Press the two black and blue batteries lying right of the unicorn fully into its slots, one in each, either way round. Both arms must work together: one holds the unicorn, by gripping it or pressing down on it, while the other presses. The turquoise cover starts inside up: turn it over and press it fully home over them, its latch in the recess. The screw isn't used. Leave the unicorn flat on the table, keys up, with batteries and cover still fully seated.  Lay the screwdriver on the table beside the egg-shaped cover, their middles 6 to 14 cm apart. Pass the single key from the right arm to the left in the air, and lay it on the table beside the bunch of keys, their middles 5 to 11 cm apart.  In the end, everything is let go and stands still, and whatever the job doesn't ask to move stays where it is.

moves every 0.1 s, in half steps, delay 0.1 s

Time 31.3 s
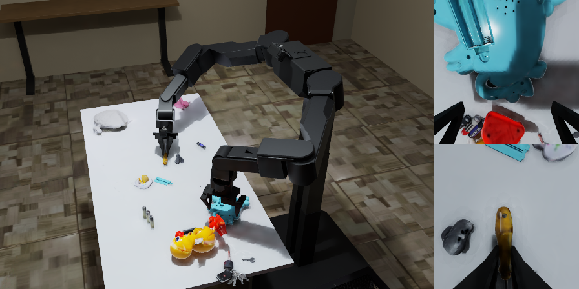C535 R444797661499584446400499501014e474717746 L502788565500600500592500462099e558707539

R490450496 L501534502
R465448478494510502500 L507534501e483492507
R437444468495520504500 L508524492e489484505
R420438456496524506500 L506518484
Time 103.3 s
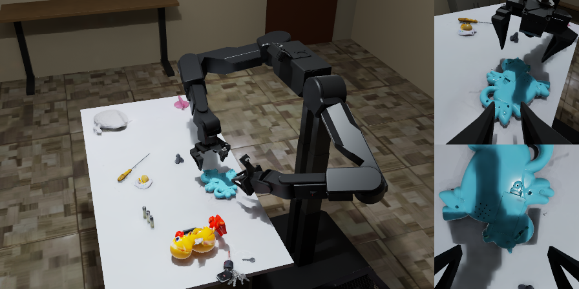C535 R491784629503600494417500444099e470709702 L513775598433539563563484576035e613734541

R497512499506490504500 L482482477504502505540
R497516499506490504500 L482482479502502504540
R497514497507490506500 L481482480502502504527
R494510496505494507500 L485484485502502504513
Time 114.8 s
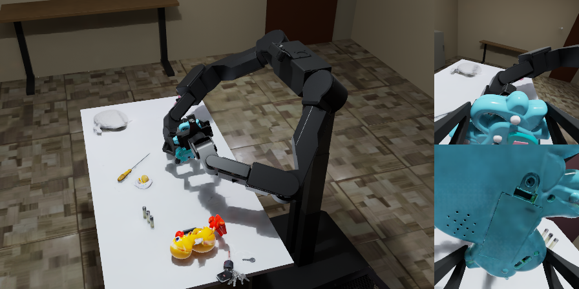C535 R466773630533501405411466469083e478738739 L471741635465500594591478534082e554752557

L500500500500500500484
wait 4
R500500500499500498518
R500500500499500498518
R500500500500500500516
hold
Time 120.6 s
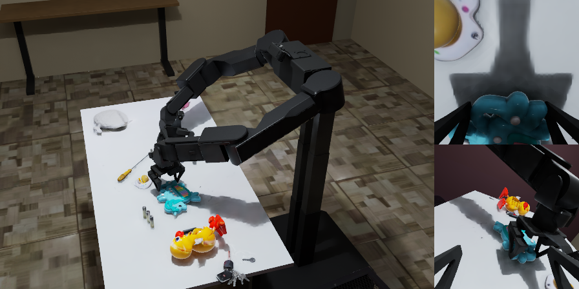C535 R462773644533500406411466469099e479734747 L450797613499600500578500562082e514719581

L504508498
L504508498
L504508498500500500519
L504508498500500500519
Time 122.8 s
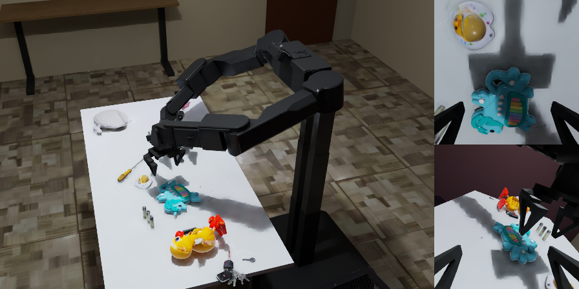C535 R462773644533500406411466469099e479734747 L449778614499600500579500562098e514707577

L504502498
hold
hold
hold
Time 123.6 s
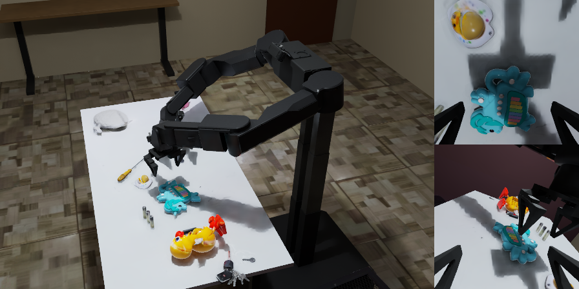C535 R462773644533500406411466469099e479734747 L449779614500600501579500562098e514707577

hold
hold
hold
hold
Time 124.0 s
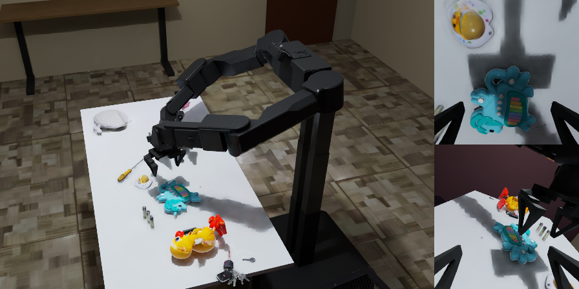C535 R462773644533500406411466469099e479734747 L449779614500600501579500562098e514707577

hold
hold
hold
hold
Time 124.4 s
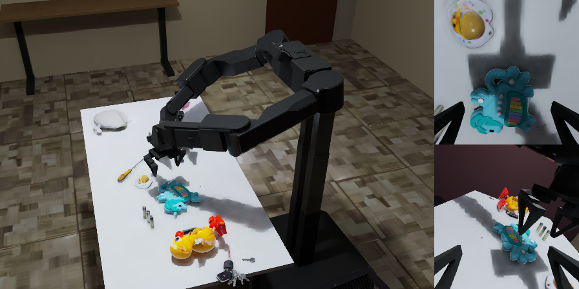C535 R462773644533500406411466469099e479734747 L449779614500600501579500562098e514707577

done
